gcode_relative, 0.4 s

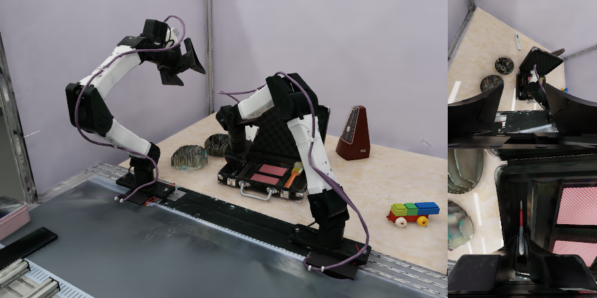R 249 95 27, 48 13 -87, 7 -99 -11, 17. L 229 263 345, 91 -15 -39, 8 -86 51, 94. Camera -836 -459 670, 79 44 -42, 49 -87 0

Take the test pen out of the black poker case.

T1 G91 G1 X0.2 Y0.4 Z-1.7 A-0.3 B0.2 C0.0 S17.6
